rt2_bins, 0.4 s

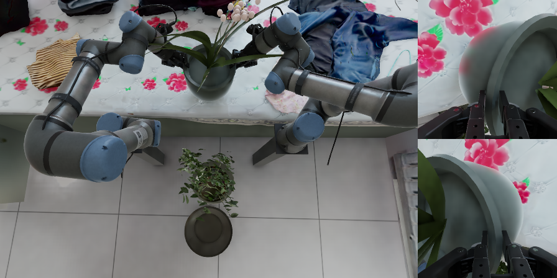R 281 -107 228, 0 53 -85, 0 -85 -53, 20. L 282 112 227, 0 -53 -85, 1 -85 53, 20. Camera -276 8 1126, 24 -1 -97, 0 -100 1

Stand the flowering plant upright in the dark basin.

0 128 128 137 128 128 128 255 128 127 137 128 128 128 254
